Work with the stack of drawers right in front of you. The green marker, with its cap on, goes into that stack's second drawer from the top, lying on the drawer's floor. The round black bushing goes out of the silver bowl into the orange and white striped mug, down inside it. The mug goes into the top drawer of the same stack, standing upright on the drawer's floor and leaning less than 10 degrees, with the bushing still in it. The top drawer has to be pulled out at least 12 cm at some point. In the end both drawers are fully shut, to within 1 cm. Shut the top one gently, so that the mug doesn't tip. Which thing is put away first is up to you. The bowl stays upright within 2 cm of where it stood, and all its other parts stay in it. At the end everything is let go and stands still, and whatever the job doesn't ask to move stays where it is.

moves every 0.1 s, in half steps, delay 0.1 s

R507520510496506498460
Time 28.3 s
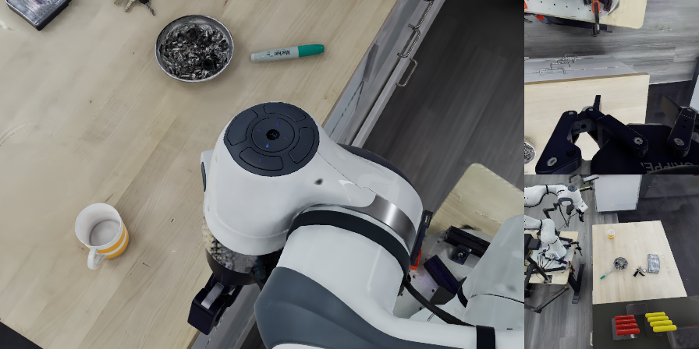C568 R488698289488598487446482418088e610626257

R511540519489514495460
R521562529484522494460
R525574536481528494470
R528578537478530493480
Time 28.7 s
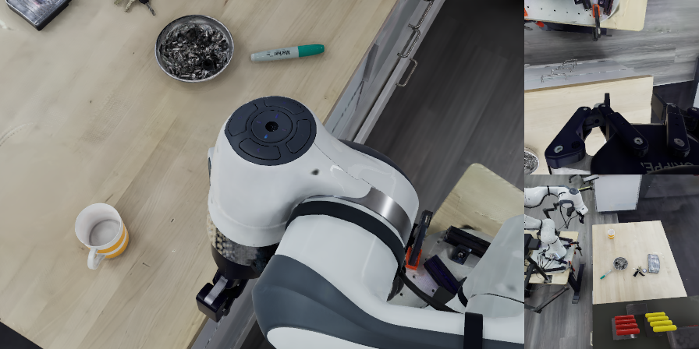C568 R491705292490598483440480422054e608625258

R530578535478530493490
R530578535478532493500
R531580537478532496500
R530580535478532496500
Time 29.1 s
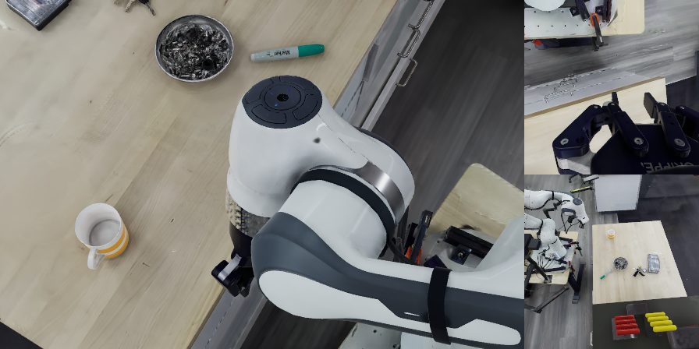C568 R496716297492596474429476434043e604623259

R530578535479532495500
R530578535478532493500
R528578537478530493500
R529578538477530494500
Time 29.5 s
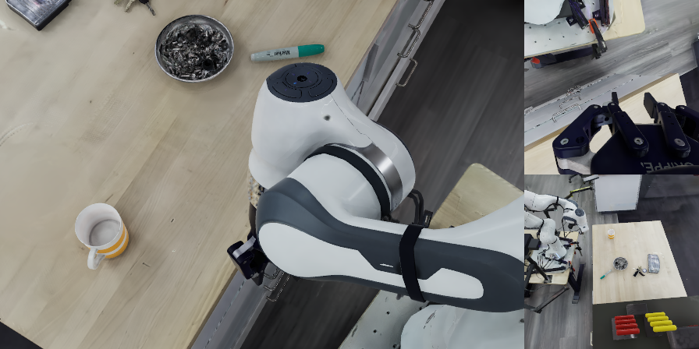C568 R501726302492594467420474446043e600620261

R529580538477530494500
R529580538478530496500
R529580538479530495500
R529580541479528495500
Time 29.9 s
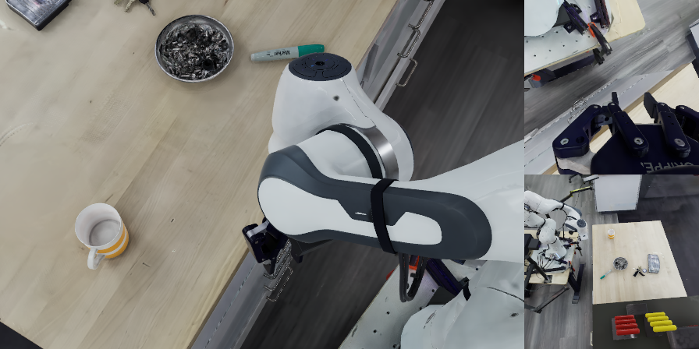C568 R507739308490590457411472464043e590616268

R528580544478528493500
R526580548478528493500
R524578552479530495500
R522578553481530497500
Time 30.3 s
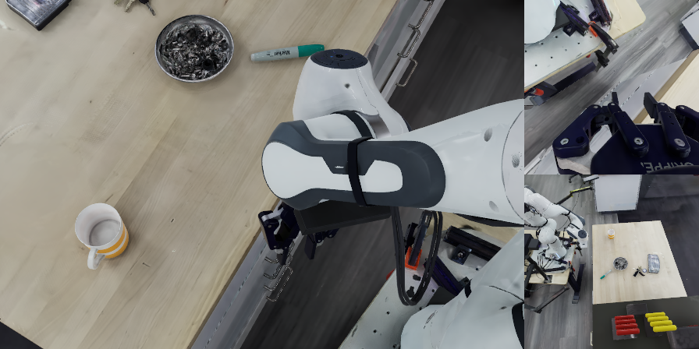C568 R512750313487586450406473479043e579614278

R522578553482530498500
R522580553484530501500
R522580556485532503500
R521580558489534508500
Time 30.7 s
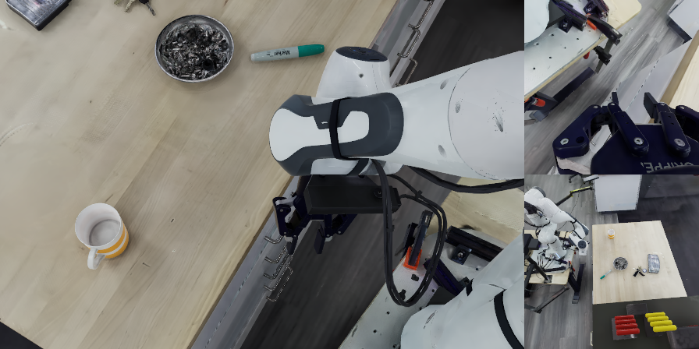C568 R515760318480582446404473494043e569614289

R521580561491534511500
R519580565495536513500
R517580566499536516500
R512580570502538520500
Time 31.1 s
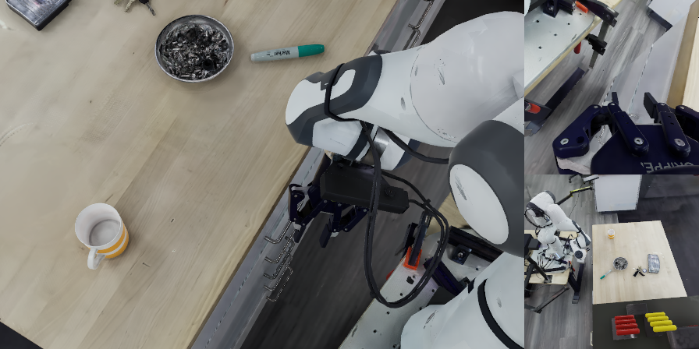C568 R518772326464577447407467515043e558618303

R508578570506538523500
R506560557507528517500
R503554554507526517500
R496546549507524517500
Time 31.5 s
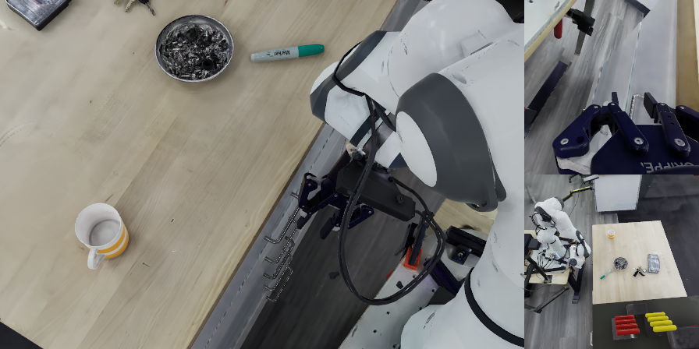C568 R520782333449574456414458529043e552623314

R491540546507524517500
R489530537504520517500
R490524531504516517500
R491520529503514515500
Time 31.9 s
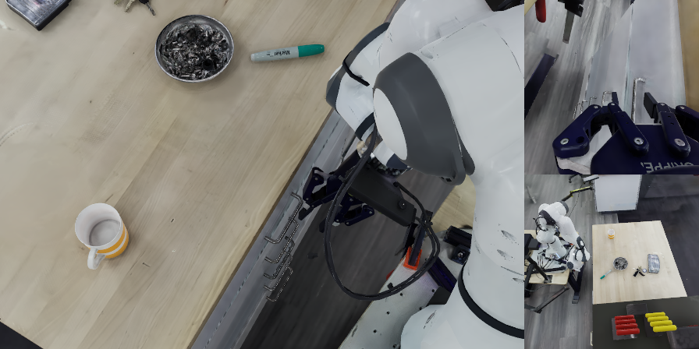C568 R520787338441572464419453536043e549628321

R490516527505514514500
R490514524504512512500
R492512523504512512500
R491510521504512512500
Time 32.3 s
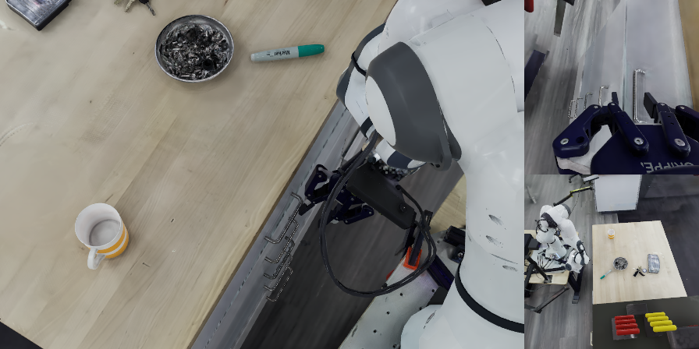C568 R520790341436570469424449540043e549631325

R492510520504512512500
R491506516502508510500
R492502513501506509500
R491498511500504507500
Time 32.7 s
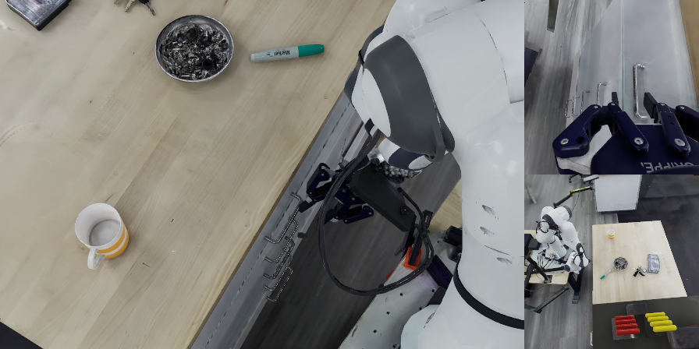C568 R520791343434569471427447542043e549633328

R490496510502504506500
R490496507502504506500
R490496507502504506500
R493496505
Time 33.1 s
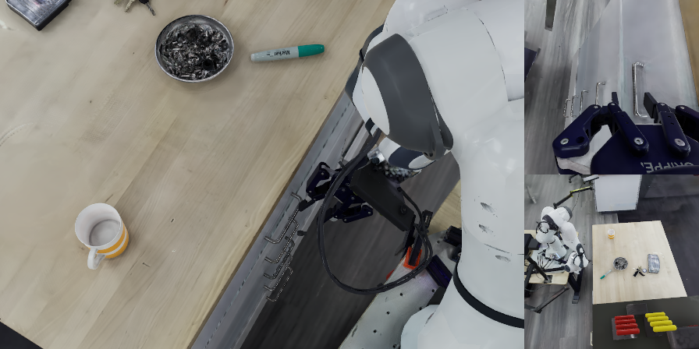C568 R520791343433568472427446542043e549633328

R496498505
hold
hold
hold
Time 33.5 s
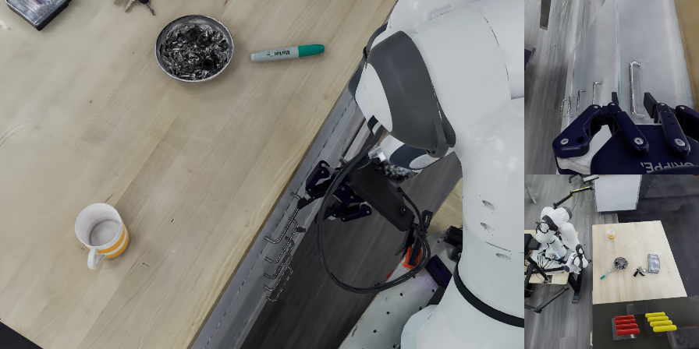C568 R519791344431567473429444543043e549633329

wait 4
R493510497
R485522496
R481530497
R479536498
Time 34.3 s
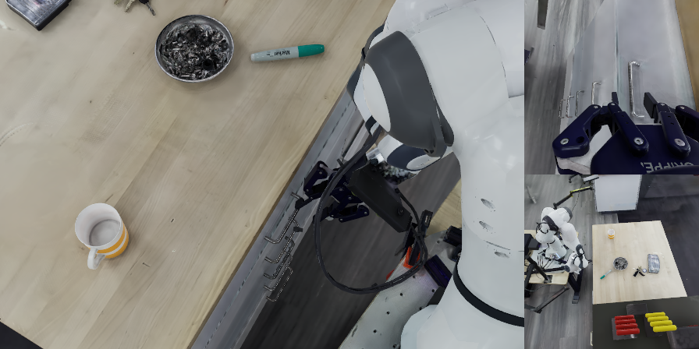C568 R518792344430567474430443543043e549634330

R482538498
R484536499
R492540499
R494542499
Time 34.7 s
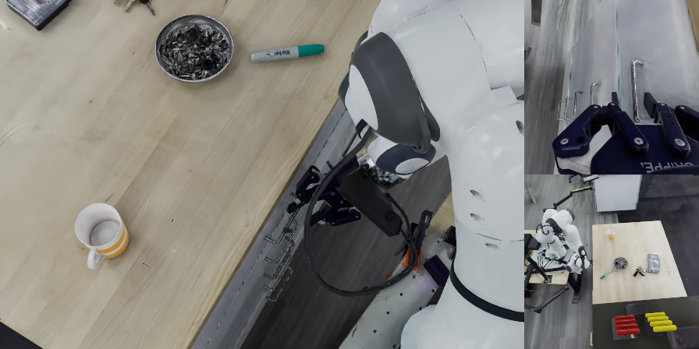C568 R515796344430566474430443543043e546638333

R499532498
R502522499
R513512494
R522504487
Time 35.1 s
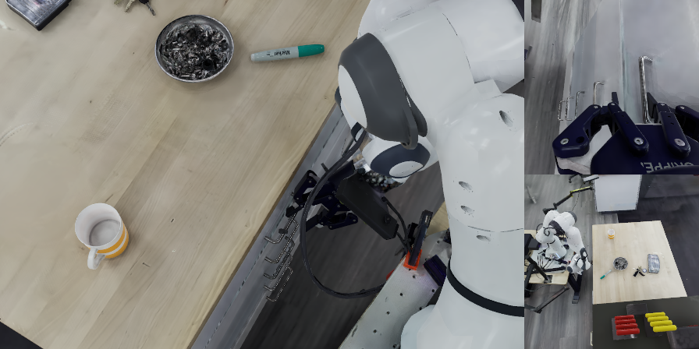C568 R514801343430567473430444543043e544642335

R534500479499498498500
R544500469
R559500459496498498500
R572498450494496499500
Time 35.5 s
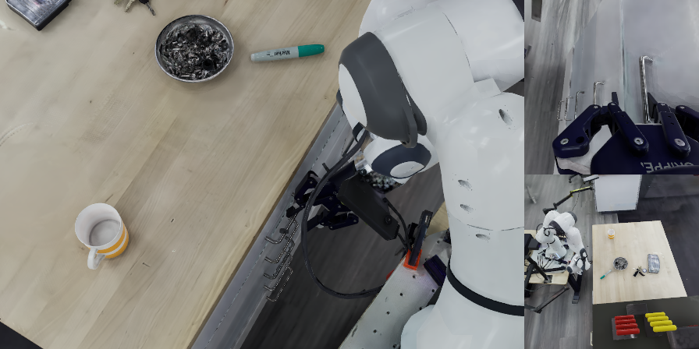C568 R515801343430566474430443543044e545642336

R586498442494496499500
R596498435494494499500
R581498445495494496500
R562498456495494496500
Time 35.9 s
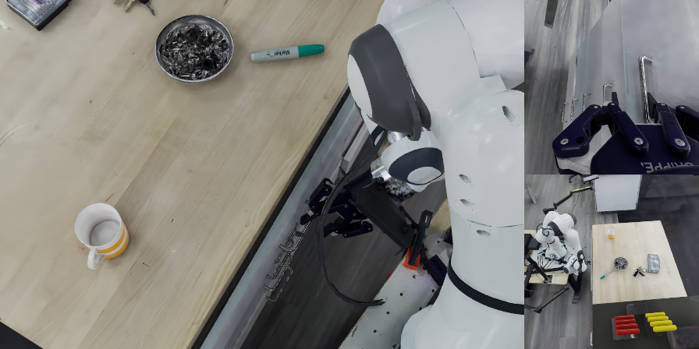C568 R522801338429565473431442544044e547642337

R541472471494498492500
R525446483494500487500
R517416493493502480500
R512390499492506474500
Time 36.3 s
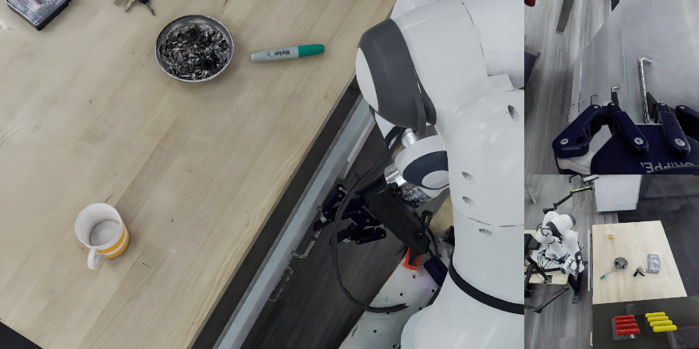C568 R527799336430565472430444545044e550640336

R514372502494508470500
R516364501494508470500
R514366502496510473500
R511374505497512475500
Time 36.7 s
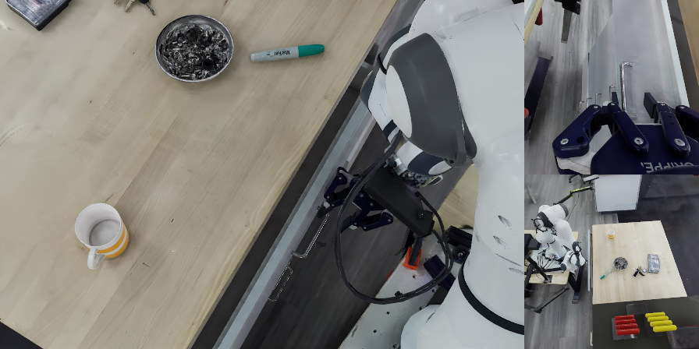C568 R529786339437572471425455549044e554627321

R487414516497510482500
R468452525499506488500
R473482517499502491500
R474506516498500490500
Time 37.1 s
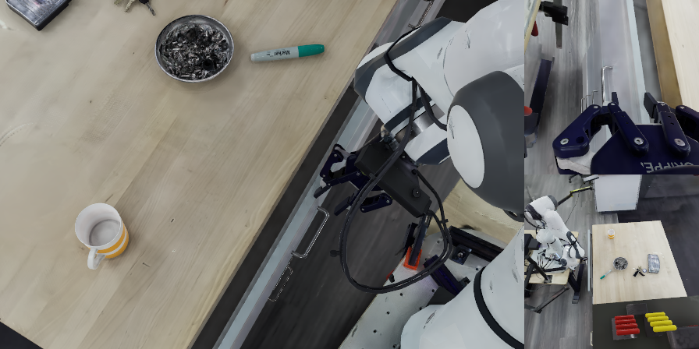C568 R526773343440575473426459553044e562618307

R473512521498500490500
R474514526500500490500
R479516522500502490500
R484518516500502493500
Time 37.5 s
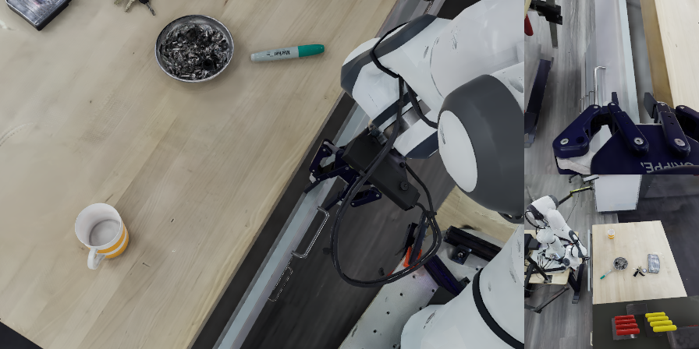C568 R522773345441576472425460552044e560619308

R491524511500502493500
R494528509500502493500
R496528508500500493500
R500528503501500494500
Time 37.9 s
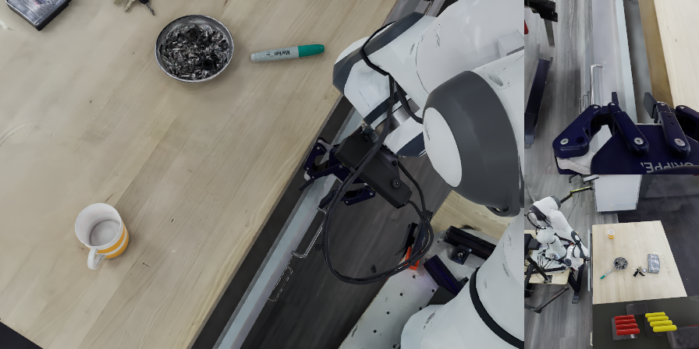C568 R520775346441576472425461554044e558620310

R503528500503498493500
R506528498503498493500
R506524498503498493500
R504518502
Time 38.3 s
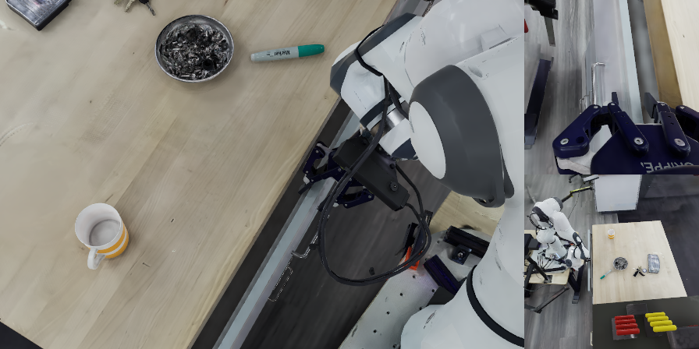C568 R520778346441576472425462554044e556622313

R502512503
R501508504
R501506504
R502506503
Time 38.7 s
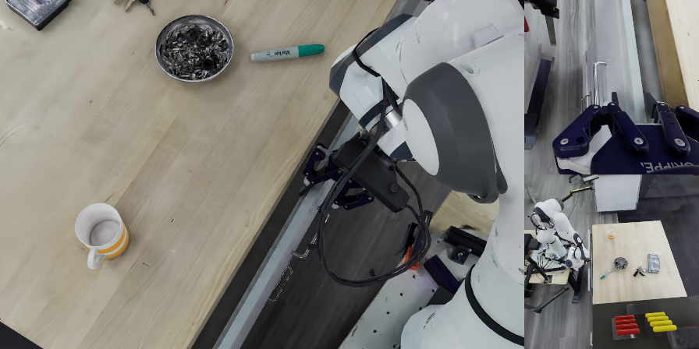C568 R520779346442576472425463554044e555622314

R501504502
hold
hold
hold
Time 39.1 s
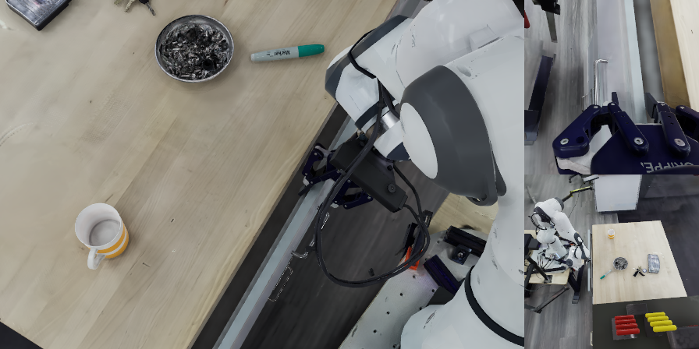C568 R520780346444578472423463553044e554622313

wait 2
R511498495
R519498489
R526496482498500497500
R532494475498498494500
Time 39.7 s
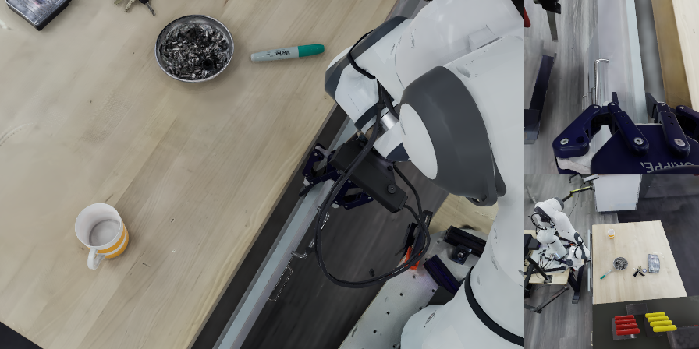C568 R521780346444578472423464553044e554622313

R551488462497494485500
R573484447496488473500
R595484436495486462500
R605486431495484457500
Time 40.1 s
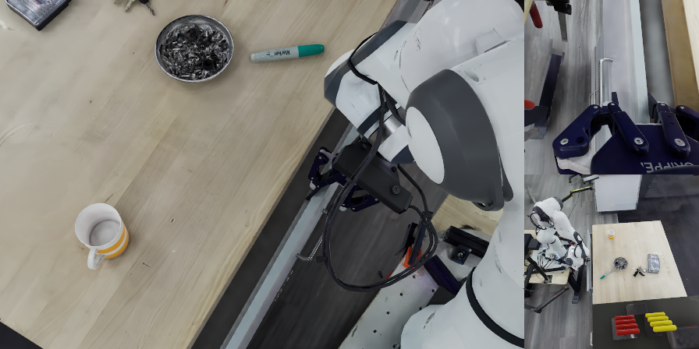C568 R525780344451582470419470551044e555621311

R600488437495486462500
R590490444496488466500
R577492453497492478500
R568494457497496485500
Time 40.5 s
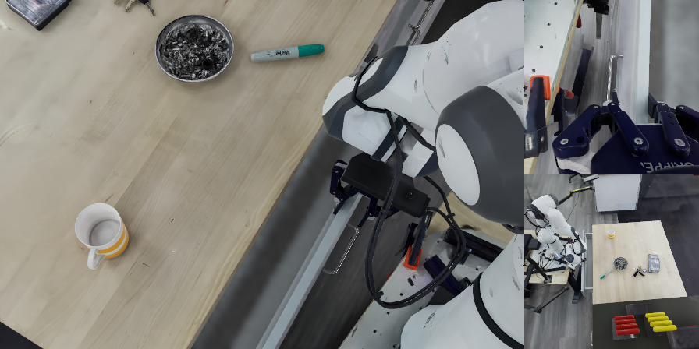C568 R538780337470589465411487545044e560618305

R549494468499498491500
R534494476
R515466482
R501438487
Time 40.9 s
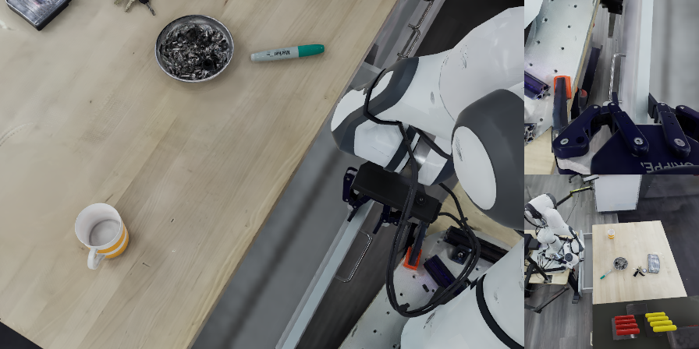C568 R543780335474590464410492544044e564617302

R487406502500496500486
R475380513500494503486
R461404532500484503490
R454436547500474500500
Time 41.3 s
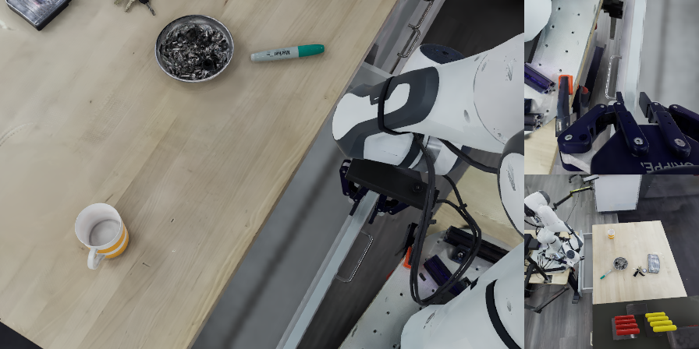C568 R541770337478591464409494540030e570614295

R453468558499468496500
R452492563500464490500
R450496564501464487500
R451492566502464489500
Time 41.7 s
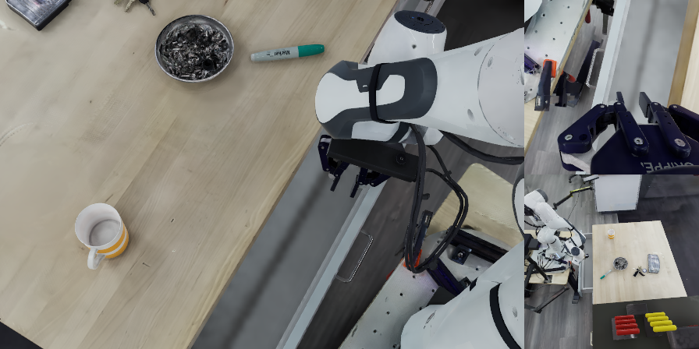C568 R532763346481592467405491529030e571614292

R451486566503466490500
R453482565504468492500
R453482565505470494500
R453484565505472494500
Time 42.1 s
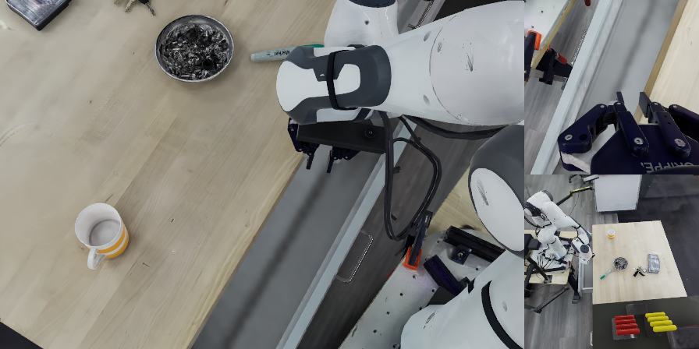C568 R520761358488595470401492513030e563616298

R454484564507472493500
R454484564507472493500
R454484564507472493500
R454482567507472493500
